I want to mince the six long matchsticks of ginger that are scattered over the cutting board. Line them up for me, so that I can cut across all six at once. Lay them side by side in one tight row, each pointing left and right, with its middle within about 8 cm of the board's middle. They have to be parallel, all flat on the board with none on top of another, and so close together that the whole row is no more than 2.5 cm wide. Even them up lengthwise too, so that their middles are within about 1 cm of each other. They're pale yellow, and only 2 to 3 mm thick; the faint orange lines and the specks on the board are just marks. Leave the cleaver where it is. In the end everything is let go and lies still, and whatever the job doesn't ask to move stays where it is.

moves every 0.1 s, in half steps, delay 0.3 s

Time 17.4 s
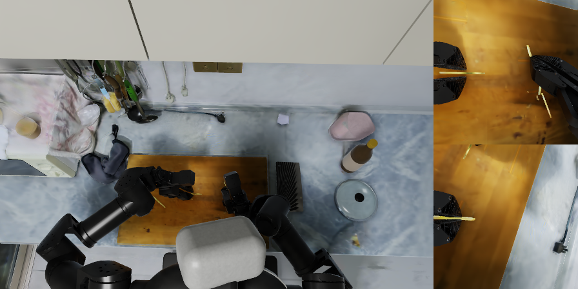C568 R508819329481580557595500532002e577767238 L476819322548588498496500400009e392746260

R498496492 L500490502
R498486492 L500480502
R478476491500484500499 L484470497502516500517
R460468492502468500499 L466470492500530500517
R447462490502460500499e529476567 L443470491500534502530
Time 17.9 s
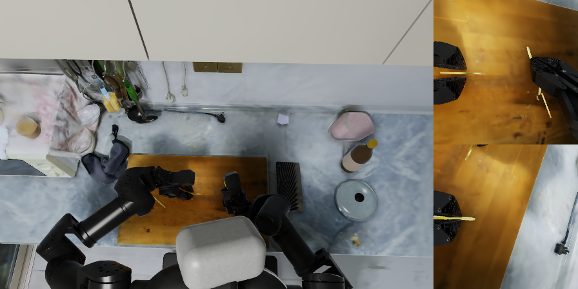C568 R508818328481581555594499533002e578767240 L476818322548588498496500400009e391744260

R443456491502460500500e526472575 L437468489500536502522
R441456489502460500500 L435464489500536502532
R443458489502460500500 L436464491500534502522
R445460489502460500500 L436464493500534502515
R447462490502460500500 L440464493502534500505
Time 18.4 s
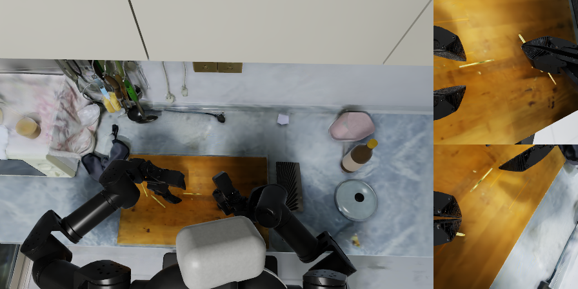C568 R495810324464581546578500562000e581762253 L465809318545587483464500407045e385736261

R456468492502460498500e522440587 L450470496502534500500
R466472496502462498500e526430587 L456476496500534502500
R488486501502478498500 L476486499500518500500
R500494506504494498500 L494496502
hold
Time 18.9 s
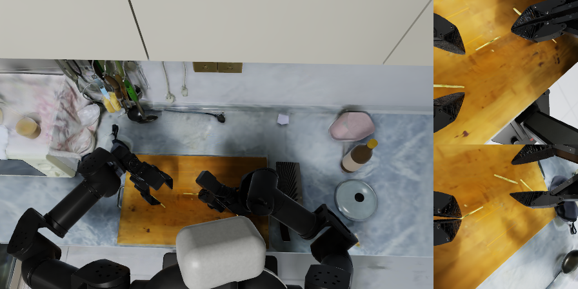C568 R481802319449581529550501586000e582754268 L451801315537588469436500423060e382730262

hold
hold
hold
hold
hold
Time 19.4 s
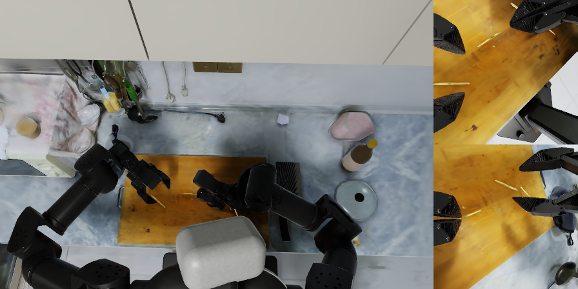C568 R481801320450581529548499588000e584750273 L450801315537588469435500424060e382730263

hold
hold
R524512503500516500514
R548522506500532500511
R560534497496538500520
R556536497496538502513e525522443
